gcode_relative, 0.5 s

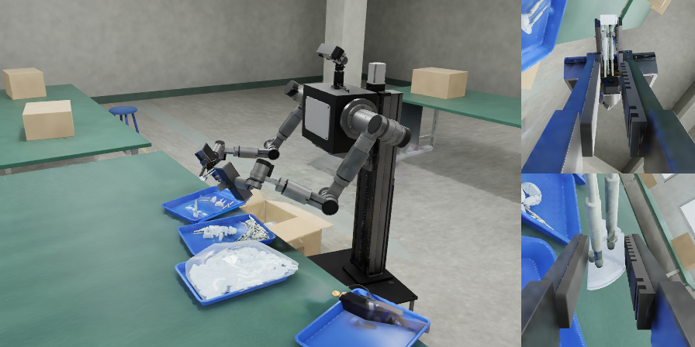R 533 -174 164, 48 86 -19, 56 -13 82, 19. L 505 -19 206, 16 -96 -25, 51 -13 85, 11. Camera 942 1677 864, -32 -88 -34, -94 34 0

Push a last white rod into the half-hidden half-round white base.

T1 G91 G1 X-4.0 Y11.3 Z-54.3 A-2.4 B32.7 C-3.7 S0.0
T2 G91 G1 X0.0 Y58.8 Z8.7 A0.0 B0.0 C0.0 S9.4
